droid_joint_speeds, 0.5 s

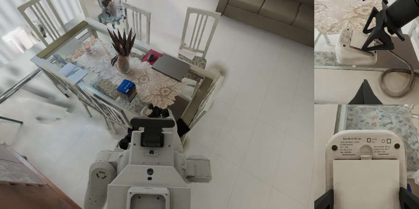R joints -1 0 16 96 37 -35 60, 534 39 64, 34 62 -70, 88 -48 0, 71. L joints -38 17 -8 -129 4 21 11, 370 125 147, 82 -42 -38, -45 -89 0, 0. Camera -101 -11 1387, 48 0 -88, 3 -100 2

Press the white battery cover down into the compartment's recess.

[0.00, 0.00, -0.01, 0.00, 0.00, 0.00, 0.00, 0.00, 0.00, 0.00, 0.00, 0.00, 0.00, 0.00, 0.00, 1.00]
